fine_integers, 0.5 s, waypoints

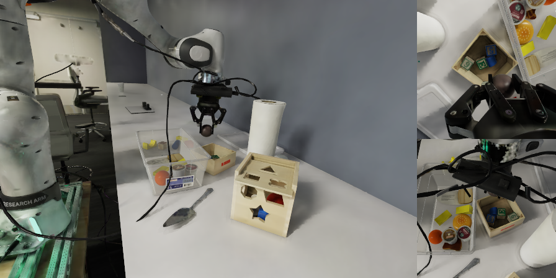R 540 52 143, -2 2 -100, -89 45 3, 42. Camera 205 -629 374, 43 84 -33, 90 -44 5
53988,5225,14254,16392,-26720,-509,4197

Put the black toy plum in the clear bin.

46744,6994,18429,13750,-27119,-1116,244
